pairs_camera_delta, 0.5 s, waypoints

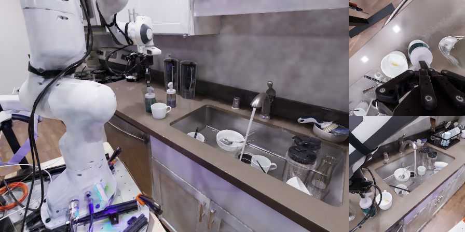R -151 -183 989, 1 90 43, -13 -43 89, 0. Camera 468, -1 -89 -46

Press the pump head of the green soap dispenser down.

position x=+1 y=+31 z=+21 rotation rx=+1.3 ry=+0.1 rz=-0.2
